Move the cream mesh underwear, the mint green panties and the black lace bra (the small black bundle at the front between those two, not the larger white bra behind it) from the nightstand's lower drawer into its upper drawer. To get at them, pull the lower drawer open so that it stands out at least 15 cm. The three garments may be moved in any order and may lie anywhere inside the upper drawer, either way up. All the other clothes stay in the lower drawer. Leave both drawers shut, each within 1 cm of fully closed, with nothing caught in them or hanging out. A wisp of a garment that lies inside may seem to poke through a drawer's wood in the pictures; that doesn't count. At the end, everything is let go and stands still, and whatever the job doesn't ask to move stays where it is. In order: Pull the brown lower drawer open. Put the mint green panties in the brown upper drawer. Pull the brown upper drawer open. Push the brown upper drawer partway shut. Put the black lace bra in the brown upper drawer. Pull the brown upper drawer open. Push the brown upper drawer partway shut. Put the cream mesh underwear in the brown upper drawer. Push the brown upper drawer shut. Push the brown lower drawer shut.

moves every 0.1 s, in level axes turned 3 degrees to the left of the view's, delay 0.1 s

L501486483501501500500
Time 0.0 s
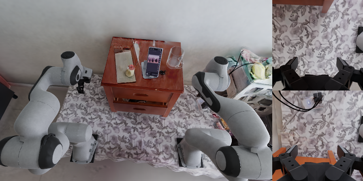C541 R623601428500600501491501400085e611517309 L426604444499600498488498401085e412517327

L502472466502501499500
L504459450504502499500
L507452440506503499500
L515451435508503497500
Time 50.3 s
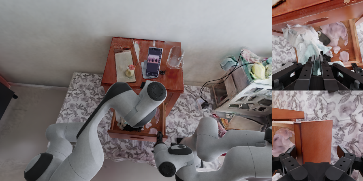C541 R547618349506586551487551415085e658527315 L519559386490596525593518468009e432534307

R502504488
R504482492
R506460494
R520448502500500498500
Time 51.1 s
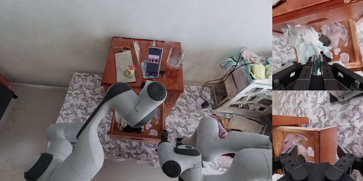C541 R554603350510586550486551415085e666536313 L519559386490596525593518468009e432534307

R563454533507498501500
R563458534507498501500
R563460534507498501500
R558466532507498501485
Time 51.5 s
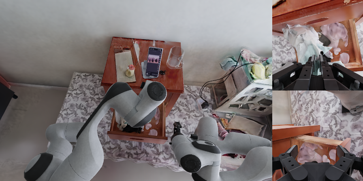C541 R570589357511583555487556418085e680552315 L519559386490596525593518468009e432534307

R553472529506498501485
R548477527506498500489
R547479527506498500482e524542535
R546480527506499499483e522538541
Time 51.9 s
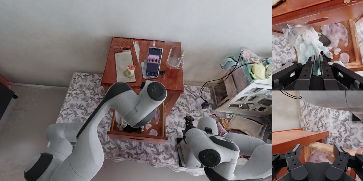C541 R584579364510580559487560421068e688567318 L519559386490596525593518468009e432534307

R543482526505498499487
R532488520503498500500
R527489518503498500483e513520541
R525489517503499500483e510515541
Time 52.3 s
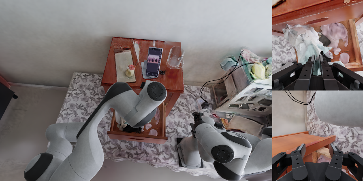C541 R594574369510577563488563424051e693575326 L519559386490596525593518468009e432534307

R524489517503499499487
R521490515
R518491513502500500500e505506541
R517491512e504504541
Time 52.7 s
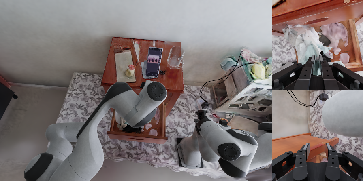C541 R599572372510576564489565425035e695578333 L519559386490596525593518468009e432534307

R515492511
R512493511
R511493511502501501500e501500542
R512493511502502501500e500499543
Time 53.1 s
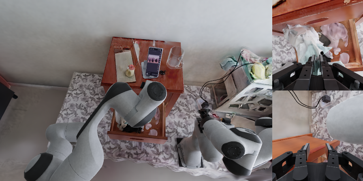C541 R602570373510575565490566425035e696579340 L519559386490596525593518468009e432534307

R510494510
R507495509
R505496508e498498527
R504496508e499498520
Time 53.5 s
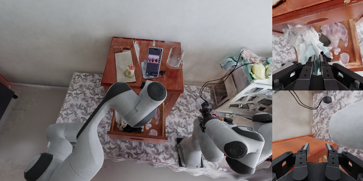C541 R604570374509575566491566426035e696579347 L519559386490596525593518468009e432534307

R504496508
R503497507
R501498504
hold
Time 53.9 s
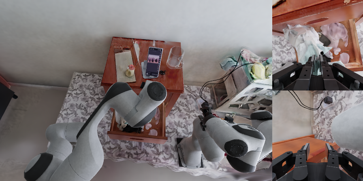C541 R605569376510574566489567426035e696579350 L519559386490596525593518468009e432534307

hold
hold
hold
hold
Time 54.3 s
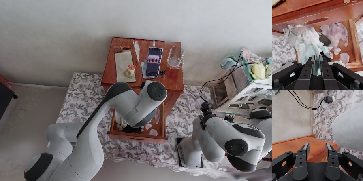C541 R605569376510575566488567426035e695579352 L519559386490596525593518468009e433534307

L515504498
L529507496
L528506496
L534507495
L536506495
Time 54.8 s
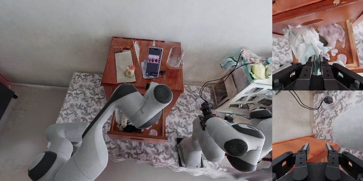C541 R605569376510574566489567426035e695578352 L525562385489596526593519468009e436534308

L530504495
L528507496499499499491
L525508497499498499491
L523509497499497499491
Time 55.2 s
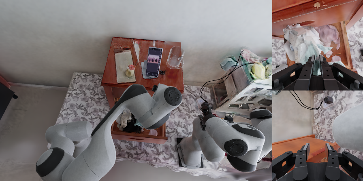C541 R605569376510574566489567426035e695578352 L534564385489596526593519469009e441533311

L517507497
L514507498499498499491
L511506499499498498491
L510507499499498498491
